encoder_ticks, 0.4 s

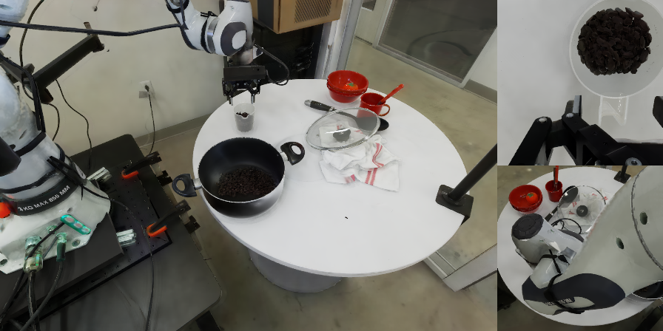R joints 18 48 2 -102 -4 148 -36, 592 230 77, -3 -1 -100, -87 50 3, 73. Camera 158 -479 634, 36 57 -74, 82 -57 -4
2258,2590,2076,890,2007,3727,1633,73

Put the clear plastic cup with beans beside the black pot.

2263,2611,2071,905,2008,3752,1644,33
